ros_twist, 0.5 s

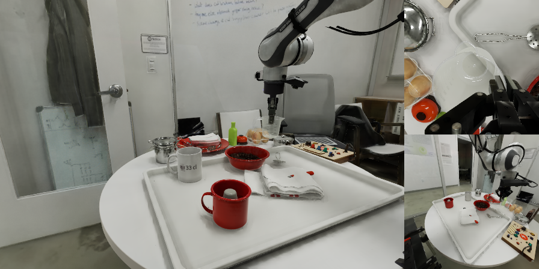R 732 -159 155, 5 -5 -100, -67 74 -7, 4. Camera 134 490 327, 85 -46 -26, -48 -88 -2

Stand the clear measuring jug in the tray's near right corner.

twist: {linear: {x: -0.136, y: 0.027, z: -0.006}, angular: {x: 0.00, y: 0.00, z: -0.46}}
gripper: {position: 0.000}
